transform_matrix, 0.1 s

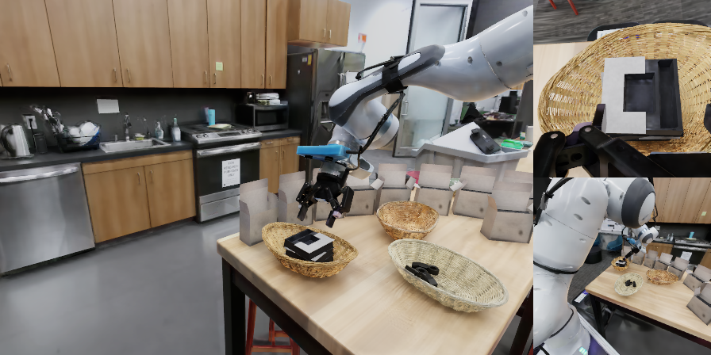R 590 104 96, -28 61 -74, 96 23 -18, 88. Camera 77 516 423, 84 -45 -31, -47 -88 1
matrix: -0.058 0.958 -0.282 0.590 0.762 0.225 0.608 0.104 0.645 -0.179 -0.743 0.096; gripper: 0.088

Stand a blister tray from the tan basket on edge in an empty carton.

matrix: -0.060 0.958 -0.280 0.588 0.765 0.224 0.604 0.103 0.641 -0.178 -0.747 0.097; gripper: 0.087
